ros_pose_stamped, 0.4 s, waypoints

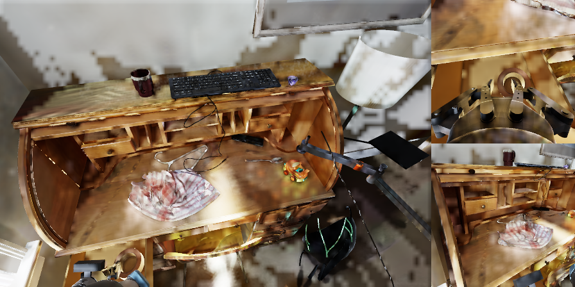R 443 369 124, 58 -10 -81, -17 -98 0, 44. Camera 177 -14 1054, 66 -14 -74, -22 -98 -1
pose: {position: {x: 0.4435, y: 0.3689, z: 0.1237}, orientation: {x: 0.948, y: -0.082, z: 0.307, w: 0.028}}
gripper: {position: 0.0442}

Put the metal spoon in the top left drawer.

pose: {position: {x: 0.4576, y: 0.2615, z: 0.2360}, orientation: {x: 0.938, y: -0.146, z: 0.310, w: 0.049}}
gripper: {position: 0.0443}
